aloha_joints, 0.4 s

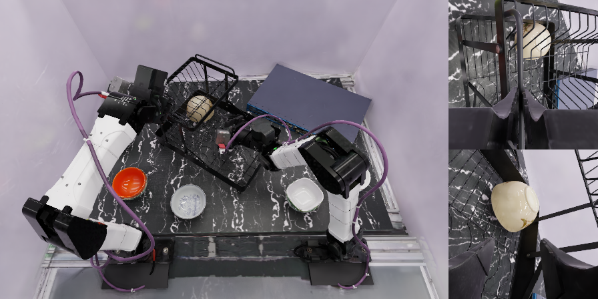R joints 37 116 54 55 -22 -59, 414 50 125, 51 85 -12, 51 -19 84, 52. L joints -21 80 86 -55 -28 -78, 357 217 281, 71 23 -67, 68 -46 57, 6. Camera -126 25 850, 51 2 -86, 0 -100 -2
[-0.373, 1.402, 1.503, -0.960, -0.481, -1.359, 0.06, 0.639, 2.031, 0.941, 0.962, -0.389, -1.037, 0.57]

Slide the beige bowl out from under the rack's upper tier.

[-0.379, 1.425, 1.469, -0.981, -0.478, -1.370, 0.00, 0.674, 2.138, 1.054, 0.952, -0.323, -1.070, 0.56]
